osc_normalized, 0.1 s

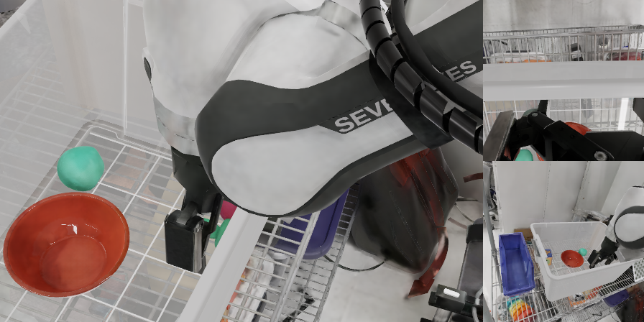R 599 3 225, 0 0 -100, -1 100 0, 88. Camera 407 385 845, 25 -59 -76, -92 -39 0

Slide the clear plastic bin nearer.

[0.063, -0.019, -0.028, -0.012, 0.004, -0.078, -1.00]
